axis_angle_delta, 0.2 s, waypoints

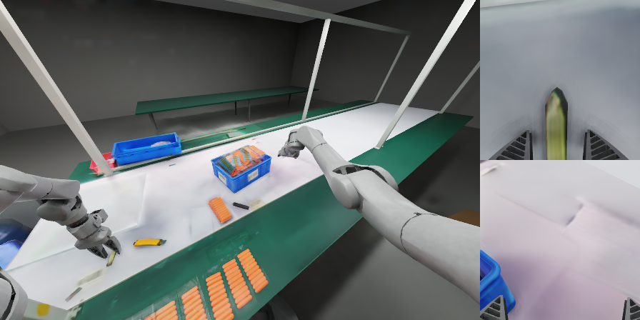R 847 -267 223, 69 -16 -71, -23 -97 1, 99. L 331 641 18, -5 -2 -100, 35 -94 0, 45. Base. Camera 54 24 733, 83 3 -56, 2 -100 -2

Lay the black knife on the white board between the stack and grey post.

right position: 0.0 0.0 0.0; rotation: -0.09 -0.91 0.41 0.1; gripper: 10.0
left position: 0.2 0.0 0.3; rotation: 0.33 -0.80 -0.50 0.3; gripper: 4.6
base: 0.0 0.0 0.0
